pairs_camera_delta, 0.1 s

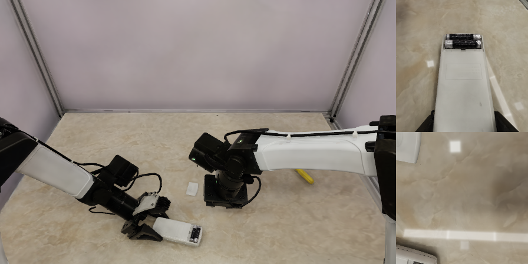R 56 185 694, -13 59 80, 99 10 8, 36. L -99 256 714, 77 58 26, -21 62 -75, 54. Camera 670, 0 -76 -65

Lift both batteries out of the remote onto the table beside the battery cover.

R: position x=-12 y=+25 z=-18 rotation rx=-5.9 ry=+7.4 rz=+0.1 grip=+1 | L: grip=-40
